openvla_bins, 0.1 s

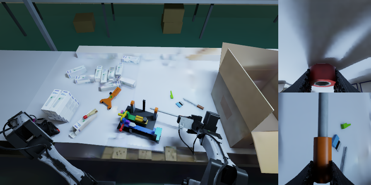R 274 155 839, -27 -20 94, 23 -96 -14, 20. L -524 246 905, 35 37 86, -60 -62 51, 27. Camera 872, -1 -62 -78

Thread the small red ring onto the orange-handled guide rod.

128 128 128 128 128 128 0 128 128 128 128 128 128 0
